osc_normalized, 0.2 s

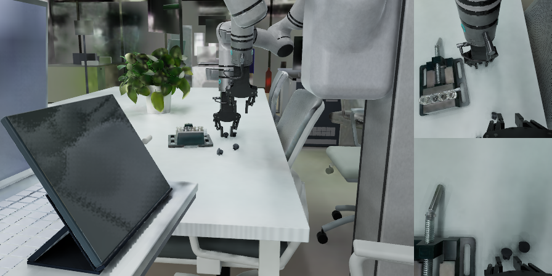R 285 -251 22, 0 0 -100, -97 -24 -1, 26. L 236 -102 126, 0 -34 -94, -100 -1 0, 26. Camera 207 1005 283, 11 -97 -22, -99 -11 0

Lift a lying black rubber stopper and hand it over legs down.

[-0.005, 0.000, -0.027, 0.000, 0.000, 0.000, 0.21, 0.000, 0.000, 0.000, 0.000, 0.000, 0.000, 0.19]
